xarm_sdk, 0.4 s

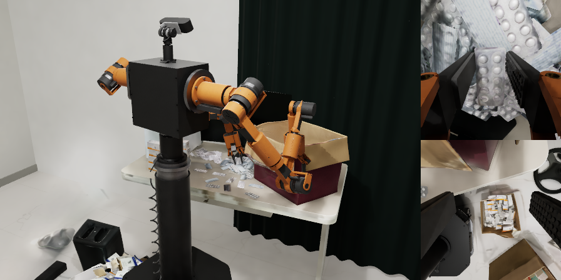R 374 -404 215, 25 1 -97, -1 -100 -1, 73. L 623 89 44, 28 -12 -95, -52 81 -25, 33. Camera -1033 -1088 918, 72 61 -34, 64 -76 0
right.set_servo_cartesian([373.6, -403.6, 215.0, -179.1, -14.5, -0.7])
right.set_gripper_position(850)
left.set_servo_cartesian([622.6, 89.1, 43.8, -165.1, 9.4, -144.9])
left.set_gripper_position(387)

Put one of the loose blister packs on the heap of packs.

left.set_servo_cartesian([623.1, 87.1, 40.6, -165.2, 9.4, -144.9])
left.set_gripper_position(266)
